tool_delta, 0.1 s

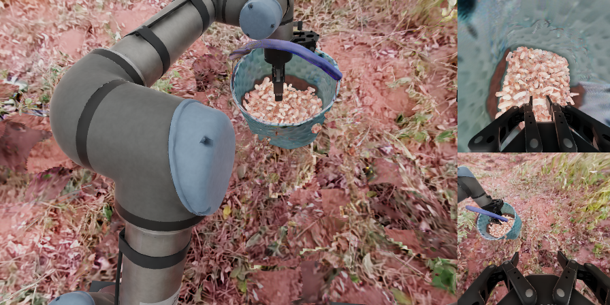R 388 328 268, 2 86 51, 100 1 -6, 88. L 131 619 532, 12 96 -26, -13 -24 -96, 33. Camera 813, -3 88 48, 100 3 0

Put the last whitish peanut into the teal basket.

L500501497500500500499
